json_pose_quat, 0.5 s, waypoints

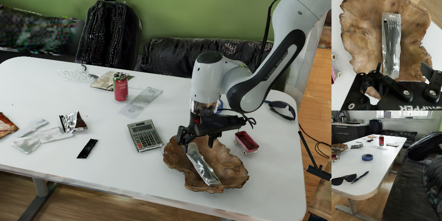R 500 390 98, 2 4 -100, 56 82 4, 88. Camera 93 1123 872, 48 -65 -59, -80 -60 1
{"arm": {"position": [0.500, 0.390, 0.098], "rotation": [0.003, 0.296, 0.955, 0.021], "gripper": 0.088}}

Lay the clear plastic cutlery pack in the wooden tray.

{"arm": {"position": [0.486, 0.377, 0.168], "rotation": [-0.012, 0.293, 0.956, 0.014]}}
